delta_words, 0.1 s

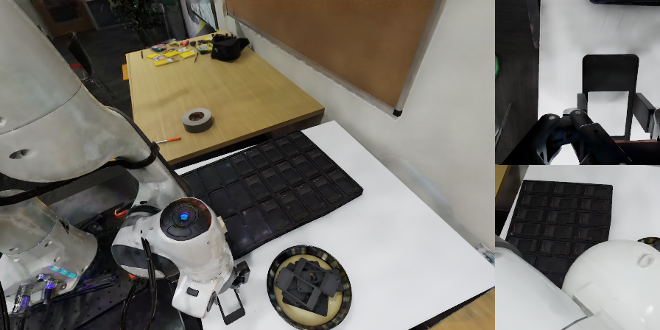R -115 628 182, 0 100 -1, 90 0 43, 51. Camera 696, -7 71 70, 100 10 0

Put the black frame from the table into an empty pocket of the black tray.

R right 2 away 5 close 16
